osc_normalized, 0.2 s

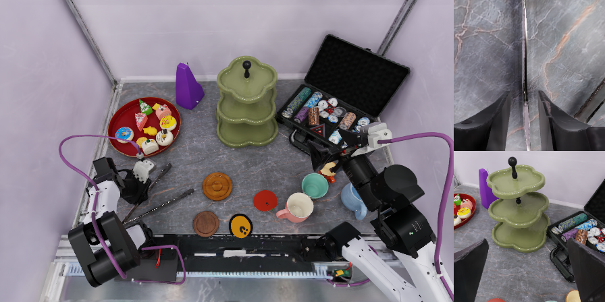R 200 -214 378, 93 37 4, 37 -93 -4, 87. L 182 345 26, 42 -28 -86, -56 -83 0, 30. Camera -163 5 954, 49 4 -87, 2 -100 -3

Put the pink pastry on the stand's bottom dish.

[0.000, 0.000, 0.000, 0.000, 0.000, 0.000, -1.00, 0.005, -0.002, 0.108, 0.000, 0.001, 0.014, 0.31]
